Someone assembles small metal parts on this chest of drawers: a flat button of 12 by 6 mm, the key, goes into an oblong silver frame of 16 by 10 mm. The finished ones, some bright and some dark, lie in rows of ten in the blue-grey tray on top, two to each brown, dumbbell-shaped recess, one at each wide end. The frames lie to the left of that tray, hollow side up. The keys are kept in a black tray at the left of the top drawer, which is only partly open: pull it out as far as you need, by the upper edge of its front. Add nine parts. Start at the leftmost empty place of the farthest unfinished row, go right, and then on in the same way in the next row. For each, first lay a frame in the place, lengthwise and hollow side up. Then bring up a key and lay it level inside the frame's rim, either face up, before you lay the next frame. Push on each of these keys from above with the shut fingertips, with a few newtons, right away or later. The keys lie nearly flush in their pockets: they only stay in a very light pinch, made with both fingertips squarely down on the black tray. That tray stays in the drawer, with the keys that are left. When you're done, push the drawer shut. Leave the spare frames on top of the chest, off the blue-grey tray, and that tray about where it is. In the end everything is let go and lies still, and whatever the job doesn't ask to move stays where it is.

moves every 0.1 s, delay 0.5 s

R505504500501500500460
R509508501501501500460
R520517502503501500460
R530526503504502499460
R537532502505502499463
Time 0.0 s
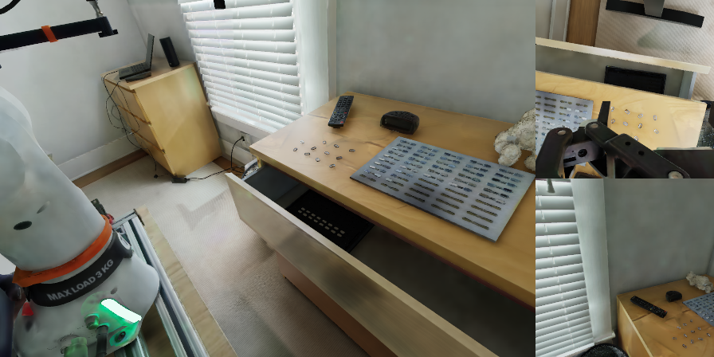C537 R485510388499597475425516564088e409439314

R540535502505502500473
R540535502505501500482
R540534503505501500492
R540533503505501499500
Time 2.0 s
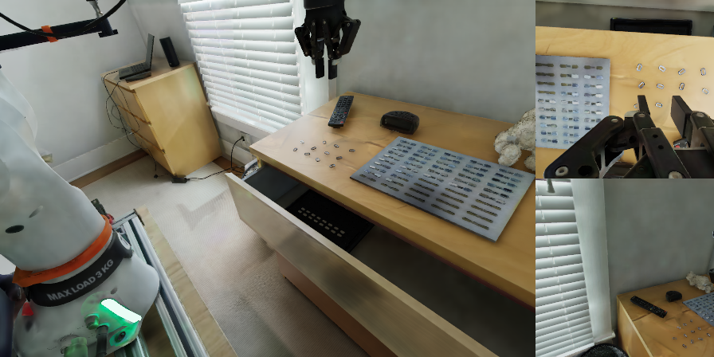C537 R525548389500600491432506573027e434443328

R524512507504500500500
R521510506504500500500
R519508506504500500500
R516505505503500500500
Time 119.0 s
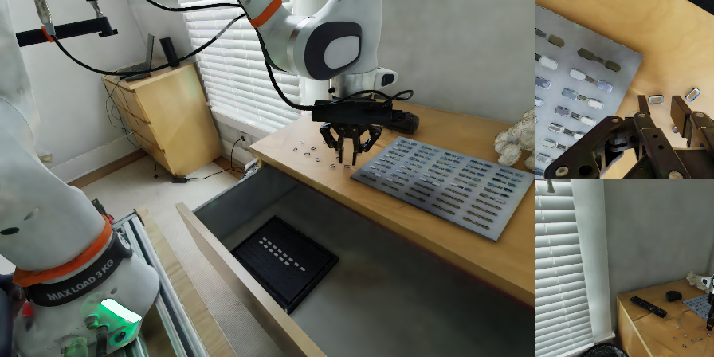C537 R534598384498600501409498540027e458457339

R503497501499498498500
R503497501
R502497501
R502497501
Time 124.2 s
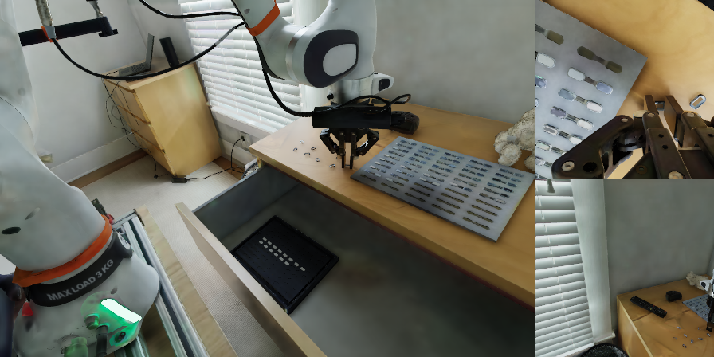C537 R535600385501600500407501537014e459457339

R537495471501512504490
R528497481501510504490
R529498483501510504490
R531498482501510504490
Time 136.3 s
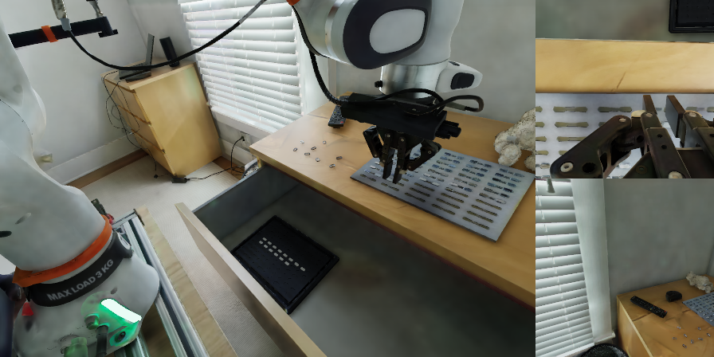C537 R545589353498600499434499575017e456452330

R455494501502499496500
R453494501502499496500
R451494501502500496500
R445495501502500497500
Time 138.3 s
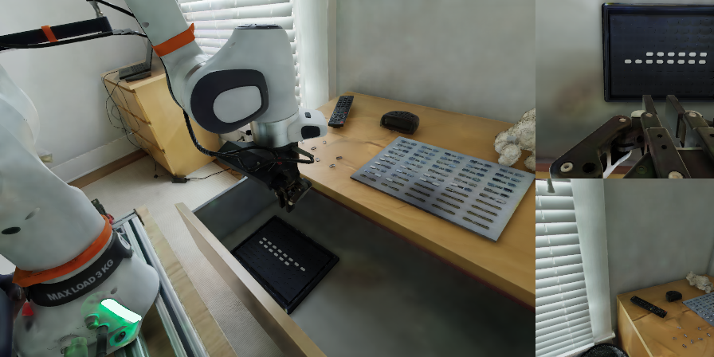C537 R493604355500600500432500574017e439444327

R495539506
R496542506
R496546506
R496536505
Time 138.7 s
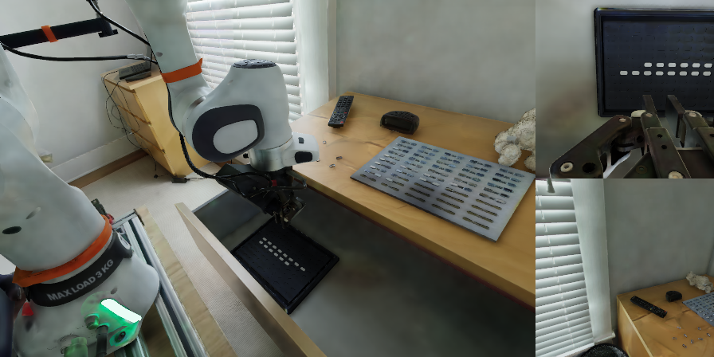C537 R490615355500600499432501574017e449450334

R497539505
R498540505
R499540505
R498533505
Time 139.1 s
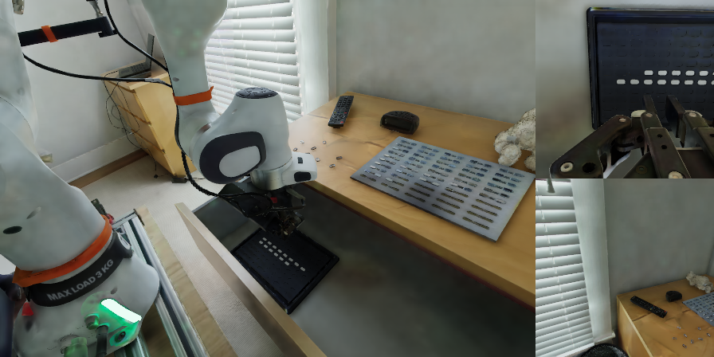C537 R489628355500600499432501573017e461460341

R499530505
R499525505
R500521505502500497500
R499517505502500497500
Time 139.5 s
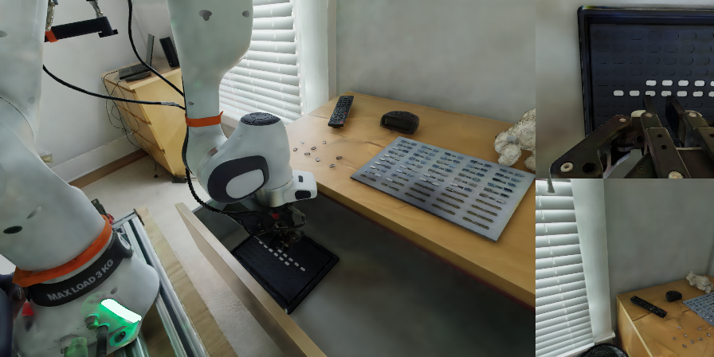C537 R488639355500600499432501573017e469470347

R499513505
R499509504
R499507504
R499506504
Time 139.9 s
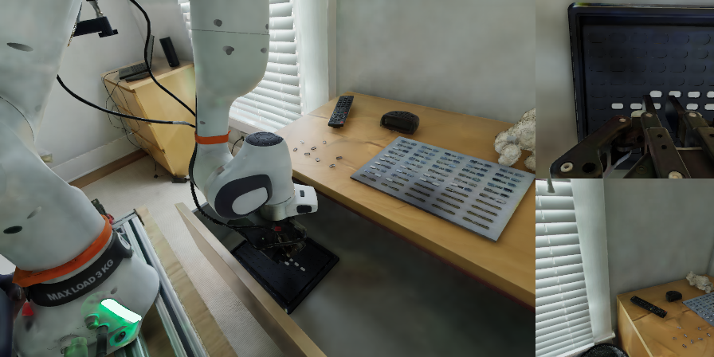C537 R488648355500600499432501573017e474479350

R499506503
R499506503
R499504503
R499501503
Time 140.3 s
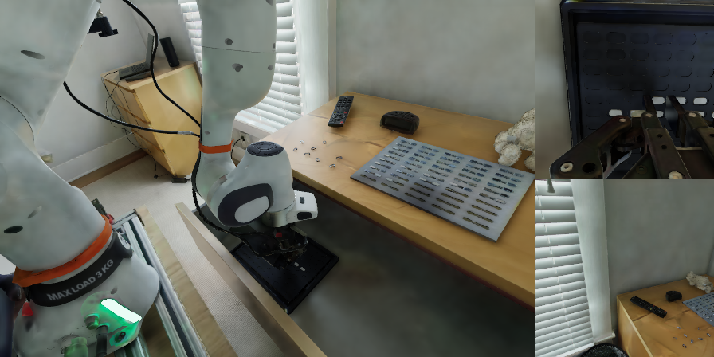C537 R488652356500600499432501573017e476484352

R499499503
R499497503
R499496503
R499496503
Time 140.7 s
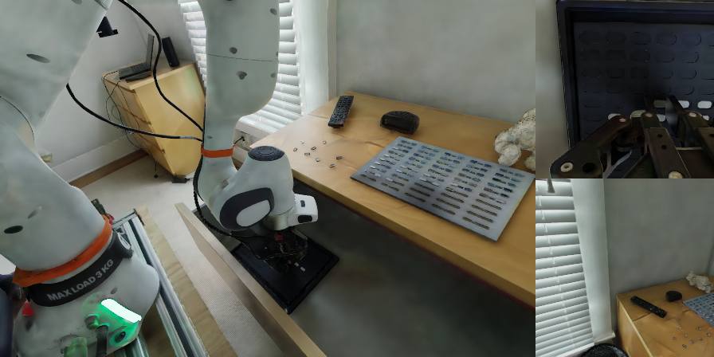C537 R488655356500600499431501573017e477487353

R497496502
R496497501
R495497499
R497497499
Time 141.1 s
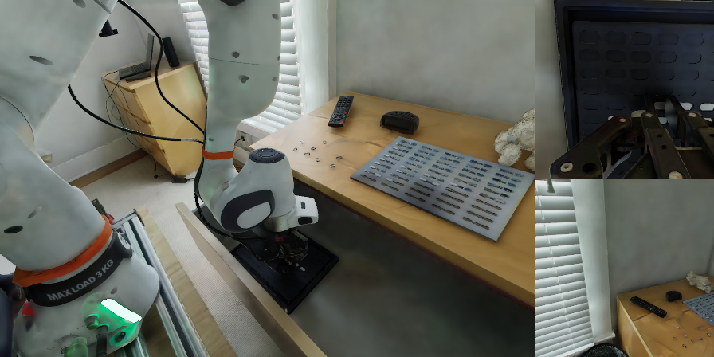C537 R488656356500600499431501573017e478488353

R498498499
R500498499
R501498500
R501498500
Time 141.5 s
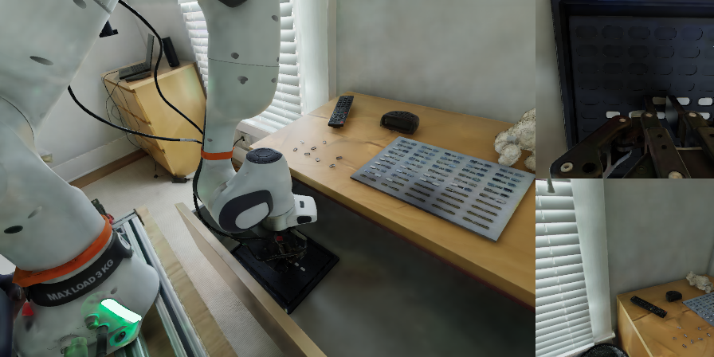C537 R488655357502600501432501573017e478488353

R501498500
R501498500
R501498500
R501498500
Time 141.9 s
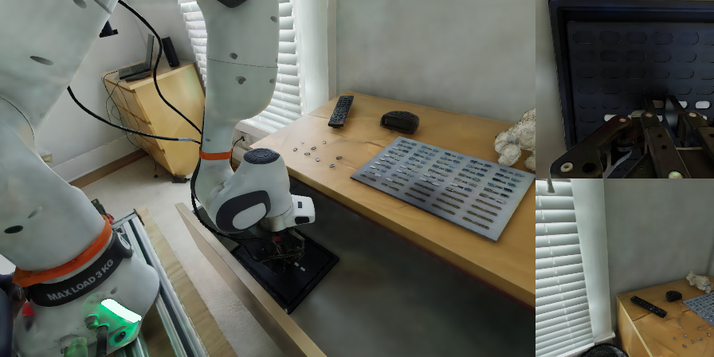C537 R487655357502600501432501574017e477488353

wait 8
R500502500
R501504500
R501506500
R501508500
R501508500
R501508500
R501508500
R501508500
R501508501
R502507501
R502505501
R502503501
hold
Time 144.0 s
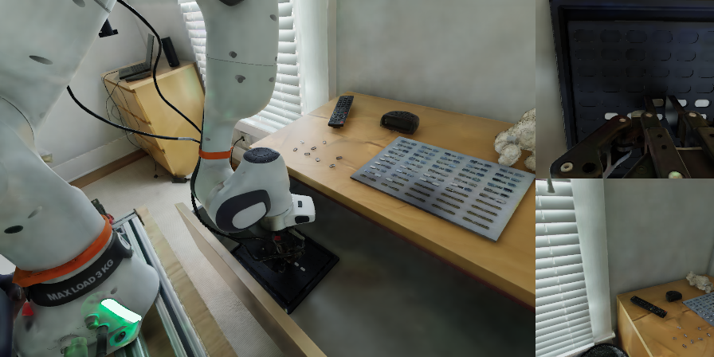C537 R487655357502600501432501573017e477488353

hold
R500501500
R500501499
hold
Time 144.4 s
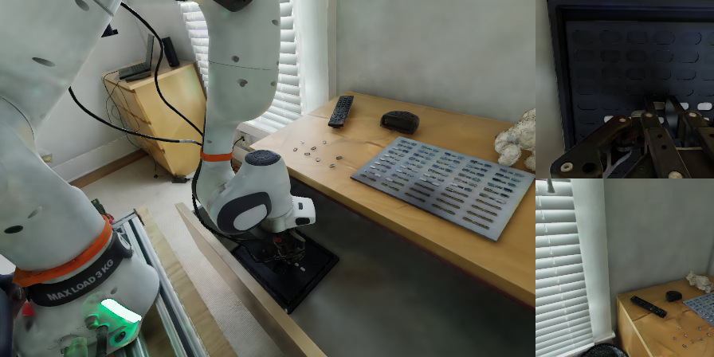C537 R487656357502600500432501573017e478489354

hold
R500501499500500500495
R500501499500500500495
hold
R500501498
R500501498
R500501498
R500501498
R500501498
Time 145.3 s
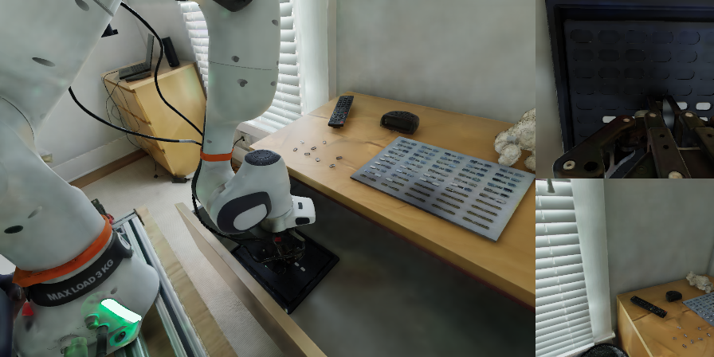C537 R487656357502600501432501573012e478489354

R500501498
R500501498
R500501498
R500501498
R500500498
R500498498
R500496498
R500495498
R500493498
R500491498
R500490499
R500488499
R500481499
R500474499
R499462499
R497452499
R495450498
R494452498
R492462497
R492472497
R491480496
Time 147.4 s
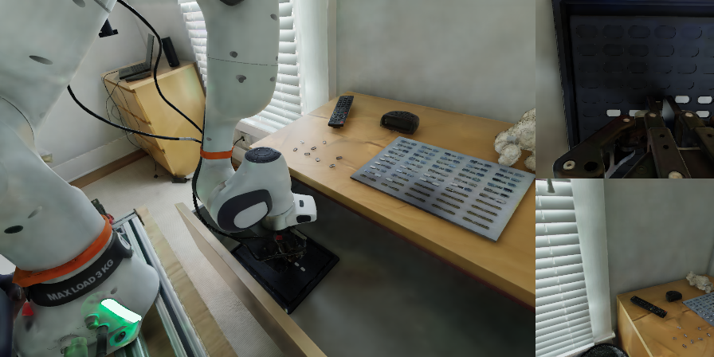C537 R489653357503600501432501573012e476485353

R492485497
R493487497
R494487498
R495487499
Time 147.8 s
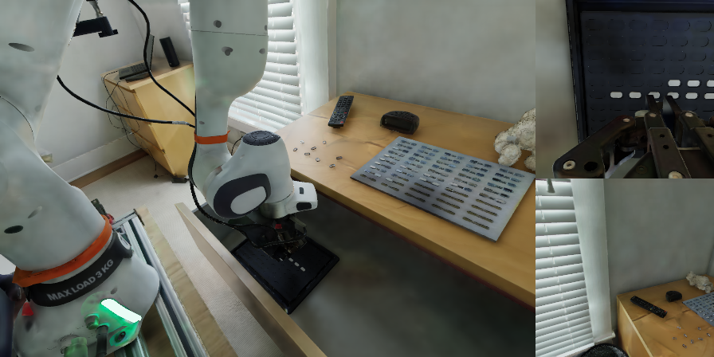C537 R489645357503600501432501573012e473478351

R497489500
R498492501
R499496501
hold
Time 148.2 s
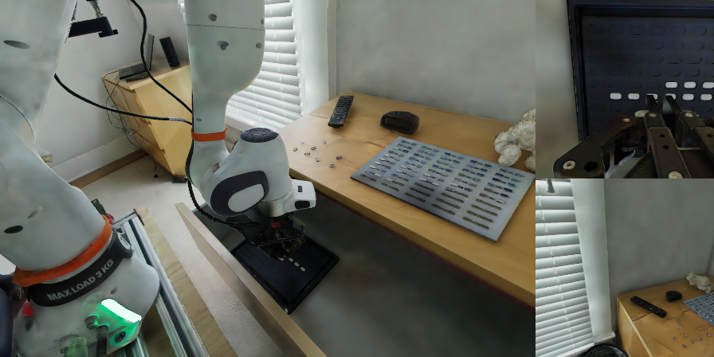C537 R488644357502600500432501573012e472475350

R500503501
R500504501
R500504501
R500504501
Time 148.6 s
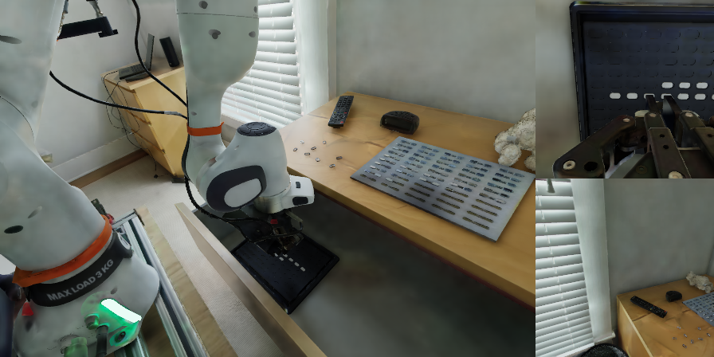C537 R487640356502600500432501573012e470473349

R500504501
R500504501
R501504501
R501503502
R502503502
R503502502
R503501502
R502501502
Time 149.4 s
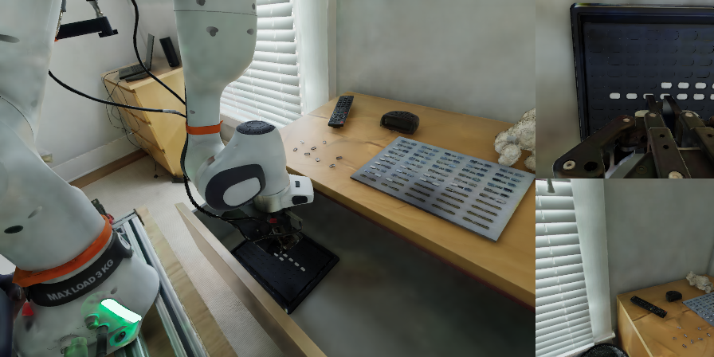C537 R487640356502600500432501573012e470472348

hold
hold
hold
hold
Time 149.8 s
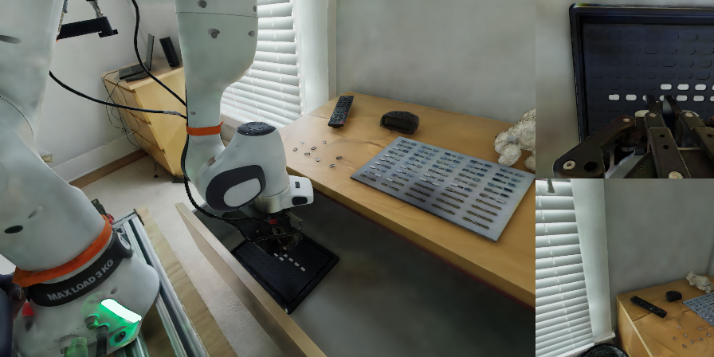C537 R487641356502600500432501573012e470473349

R500493500
R500487500
R501473500
R501459499
R501440497
R500425494
R501413491
R497430490
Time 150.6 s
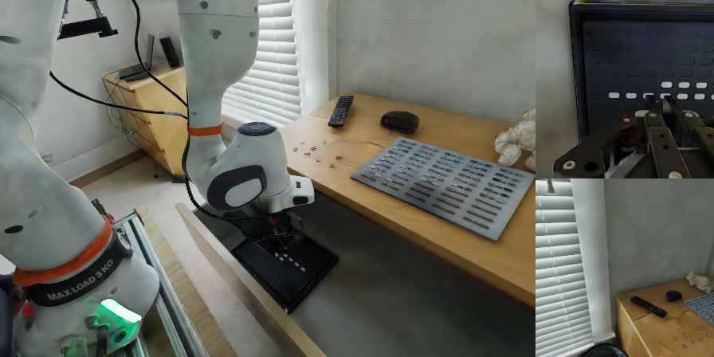C537 R488641357502600500432501573012e470472348

R496428488
R499428487499501502500
R505423486
R522424487
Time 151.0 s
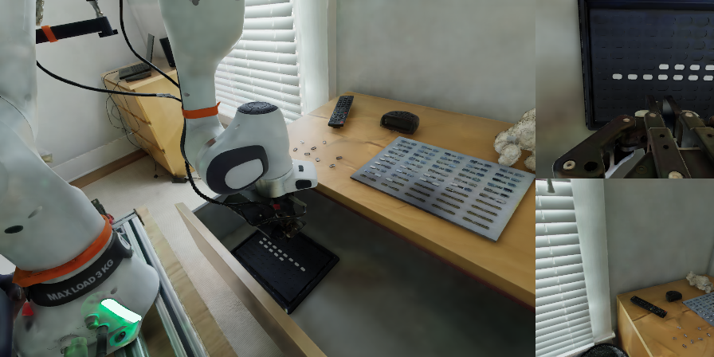C537 R491627358503600501432501573012e460460342

R535429487
R543448487
R547467488
R547483490
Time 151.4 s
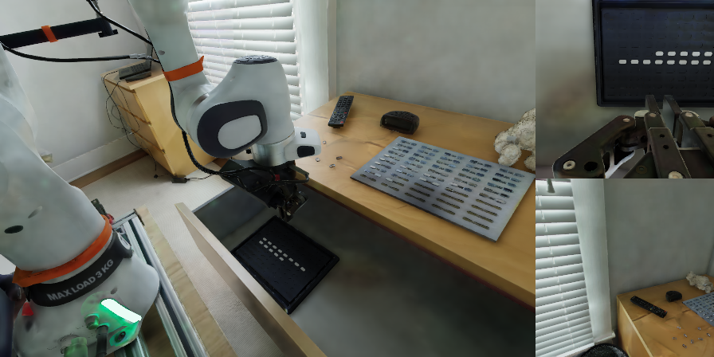C537 R493611358502600500433501574012e446448333

R532494493
R534500495499500503500
R537503496499501504500
R545504496500501504500
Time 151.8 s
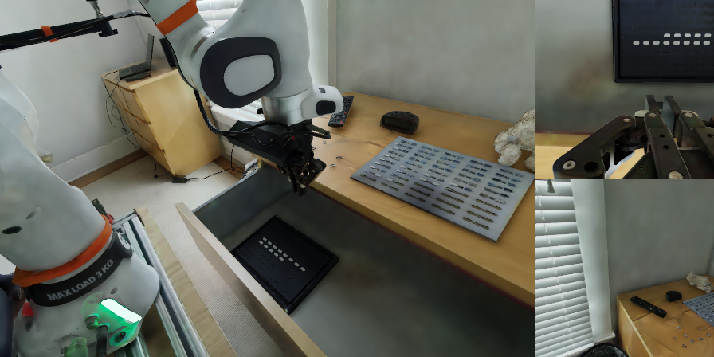C537 R506590356503600501433501574012e433442323

R536504496500501503500
R538504496500501503500
R539504497500501503500
R545503498500500503500
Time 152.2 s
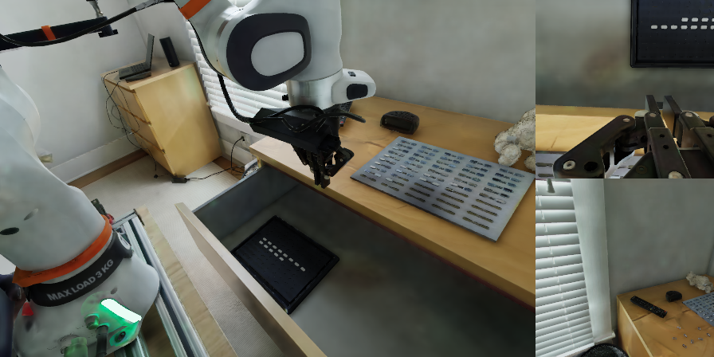C537 R515588355504600500433502574012e436442323

R536502498501500503500
R538503497501500503500
R540503497501501504500
R546502498501501504500
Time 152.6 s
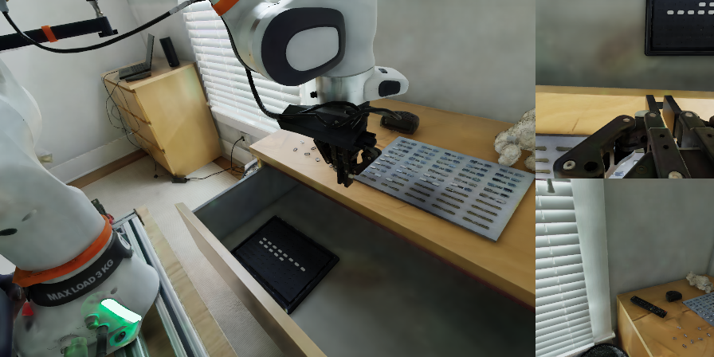C537 R526589354503600500433502575012e443445326

R536502498501501503500
R538503499501501503500
R540504499501500503500
R546503499501500503500
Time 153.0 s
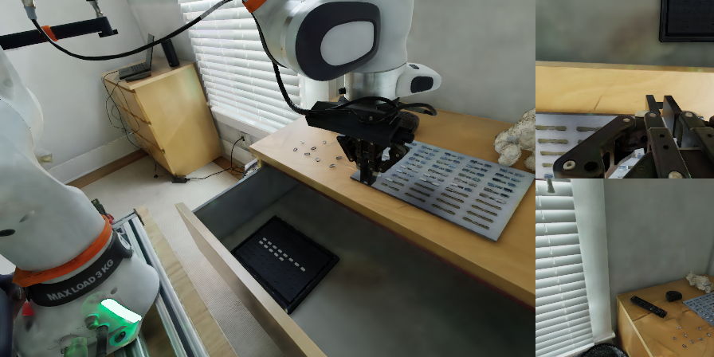C537 R539589353503600499434502575012e451449328

R537502499501500503500
R539503499501501503500
R539504499501501503500
R541503500502501503500
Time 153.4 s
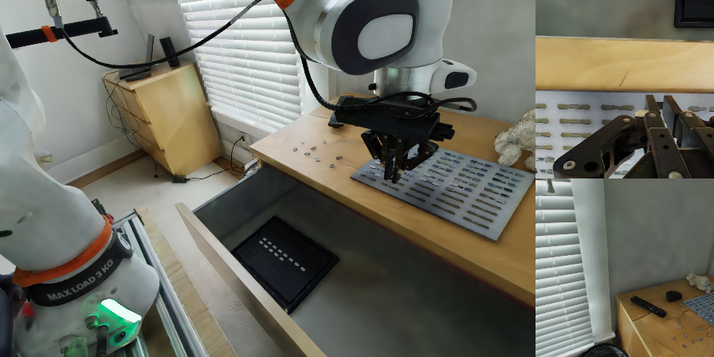C537 R550589353503600499434502575012e458453330

R535503499502500503500
R529508499502500503500
R524511500502500503500
R519512501502500503500
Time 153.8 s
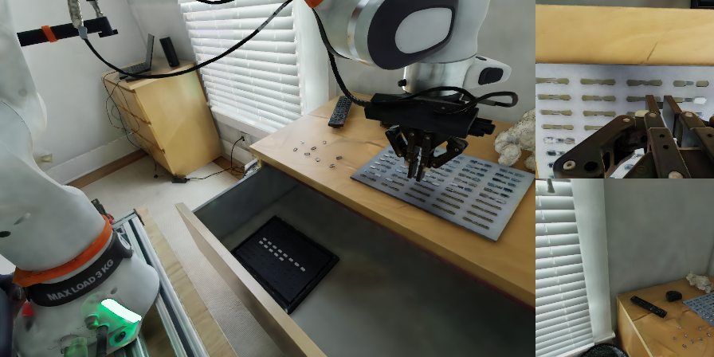C537 R562590352502600498434503575012e464459331

R516511501502500503500
R514509501502500503500
R510506501503501503500
R508506501503501503500
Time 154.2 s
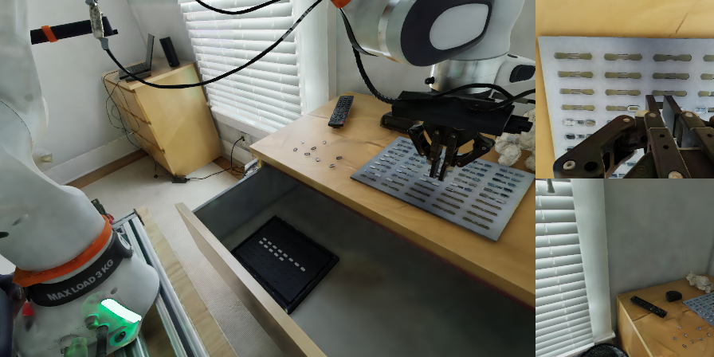C537 R571591352502600498434503575012e470464332

R506506501503500503500
R504507501503500503500
R504508501503500503500
R503506501503500502500
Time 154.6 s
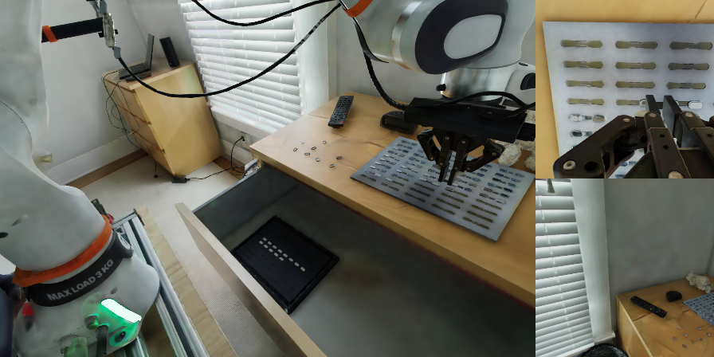C537 R575594352502600498434503575012e474468333

R502503501503500502500
R501500502503500502500
R501499502503500502500
R501498502503500502500
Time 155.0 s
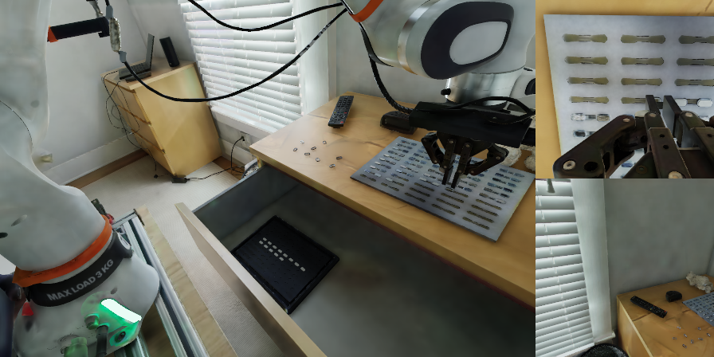C537 R576596352502600498435503576012e475470333

R500499501503500502500
R500499500502501502500
hold
hold
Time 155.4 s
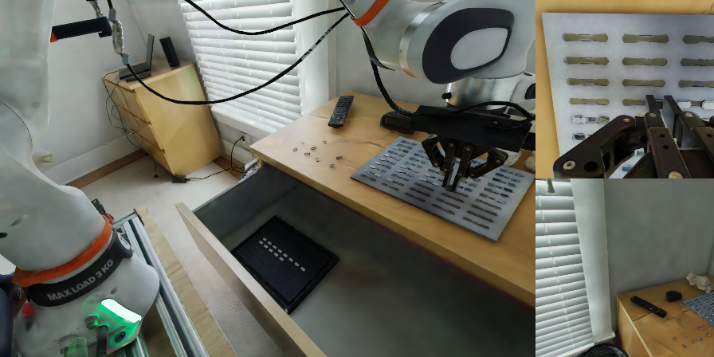C537 R577598352501600498434503575012e476471334

hold
hold
hold
hold
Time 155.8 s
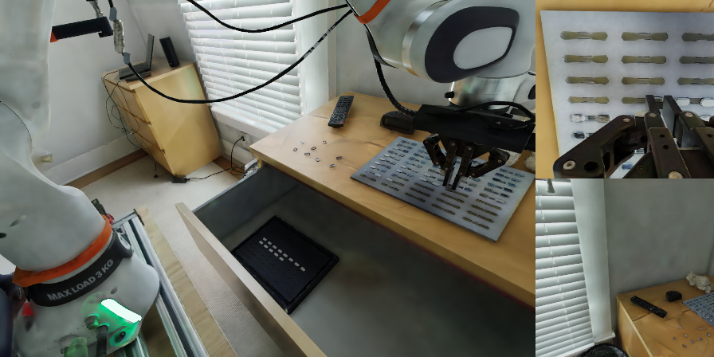C537 R577597352500600500435500576012e476471333

hold
hold
R500502500
R500503500
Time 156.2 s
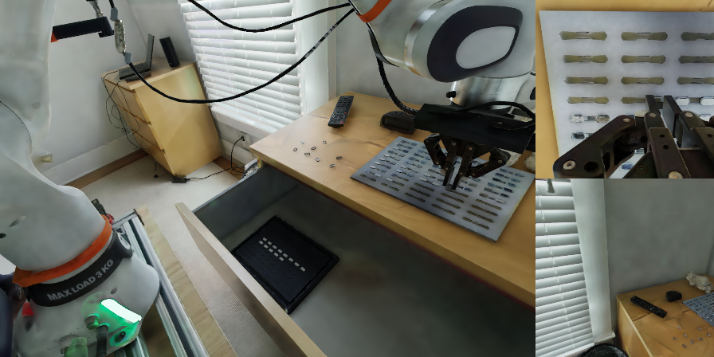C537 R577597352499600500435500576012e477472333

R500505500
R500506500
R501505500
R501503500
R502501500
R502500500
R502500500
R502500500
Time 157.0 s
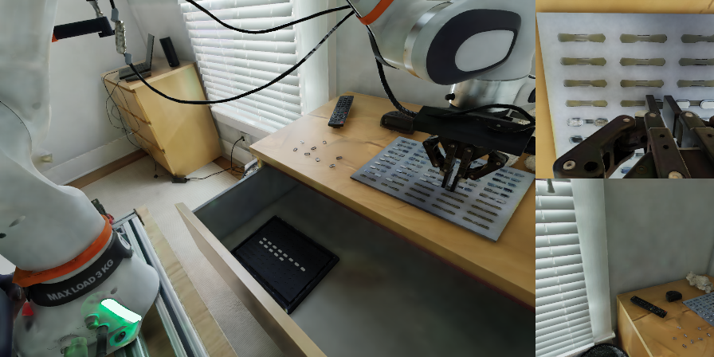C537 R577599352499600500435499576012e477472333

hold
hold
hold
hold
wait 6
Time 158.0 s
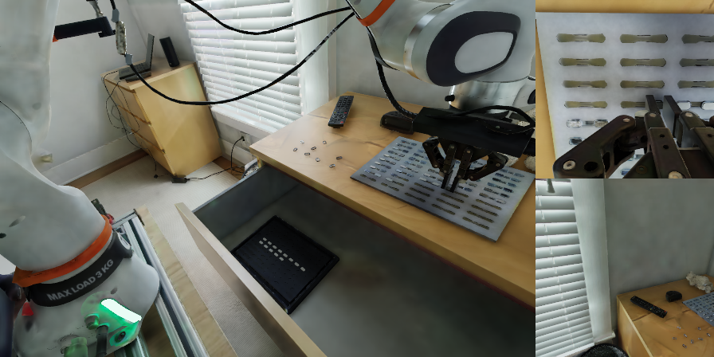C537 R577599352499600500435500576012e477472333

hold
hold
hold
R499500500500500500506
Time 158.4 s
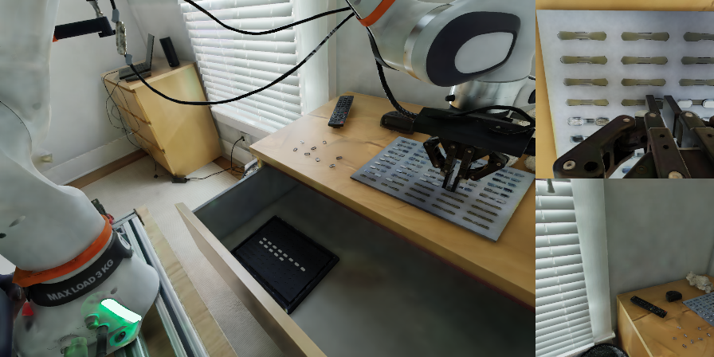C537 R577599352500600500435500576012e477472333

R500500500500500500506
R500500500500500500505
hold
R500498500
R500495500
R500495500500500500481
R500495500500500500481
R500495500500500500485
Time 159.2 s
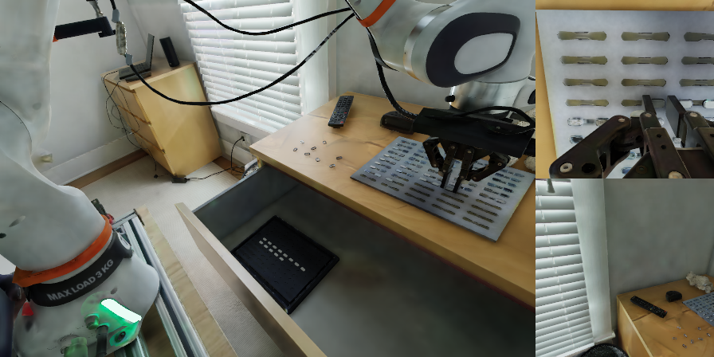C537 R577599352500600500435500576018e477472333

R500495500500500500495
R500496500
R499496500
R499497500
R498498500
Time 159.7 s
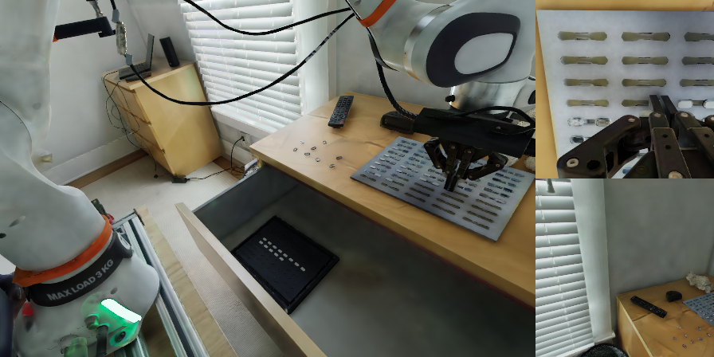C537 R577599352500600500435500576000e477472333

R498499500
R497500500
R497501500
R497503500
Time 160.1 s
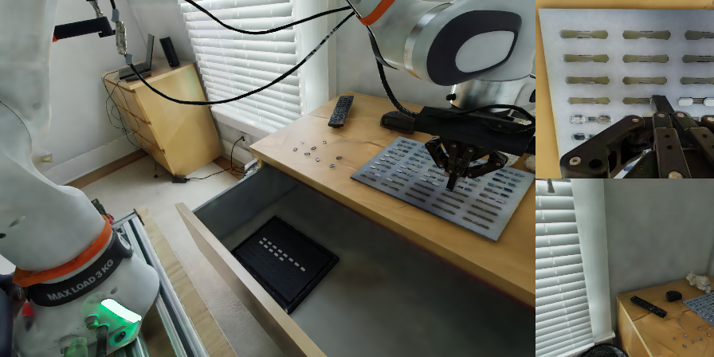C537 R578598352500600500435500576000e477472333

R497506500
R497509500
R496512500
R497511500
R498510500
R500508501
R501507501
R501507501
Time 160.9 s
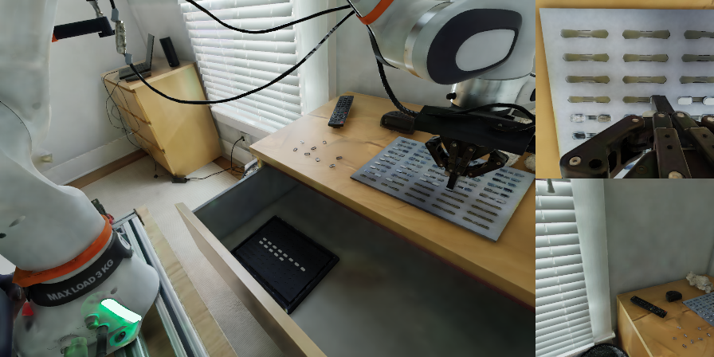C537 R578598352500600500435500576000e477472333

R501507501
R501506501
R502504502
R502504502
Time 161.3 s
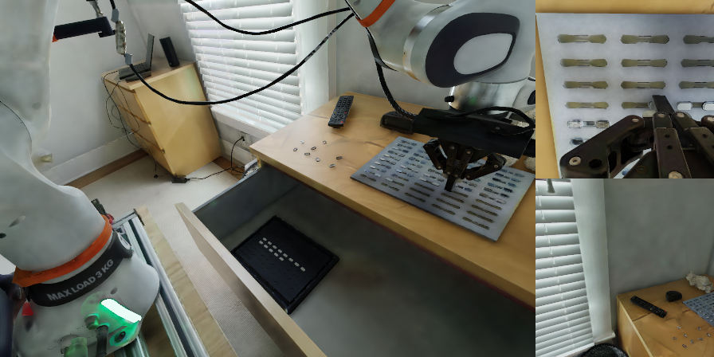C537 R577599352499600500435500576000e477472333

R502504502
R502504501
R501505501
R501505501
R501505501
R501505501
R501505501
R501504501
R501504501
R501504501
R501504501
R501498501
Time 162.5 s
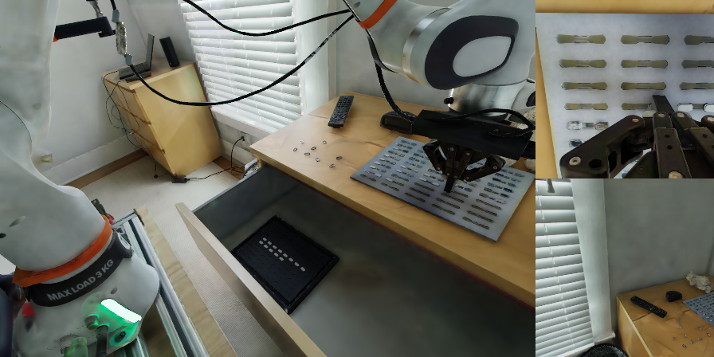C537 R577600352499600500435500576000e477472333

R501492501
R498479503
R495466504
R483466513500504500527
R470469519500507501527
R458477522500509502524
R450484523499510502514
R448487522499511501505
R449488522499511500500
R461488512499508500500
R462488511499508500500
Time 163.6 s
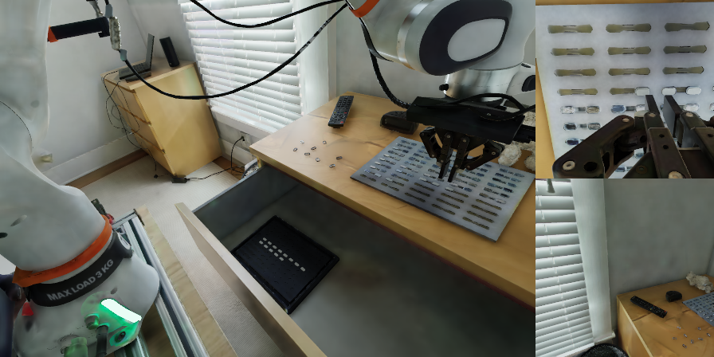C537 R575595356501600501438500578017e474469334

R462488511499509499500
R458489515499510499500
R466488510499507499500
R464488512499507499500
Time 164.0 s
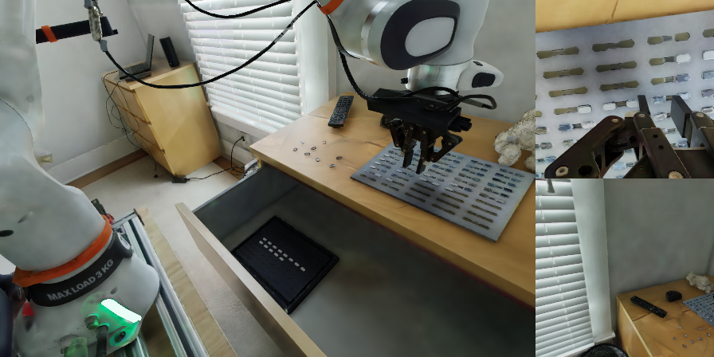C537 R561594367499600501447499584027e468464337

R463488513499509499500
R459489516499510499500
R467488511499507499500
R466488512499507499500
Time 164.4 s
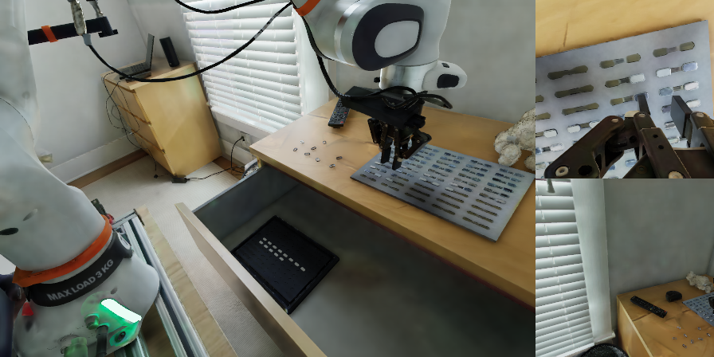C537 R552595374499600501454499589027e463460339

R465489513499508499500
R460489515499510499500
R468489510499507499500
R466489512499507499500
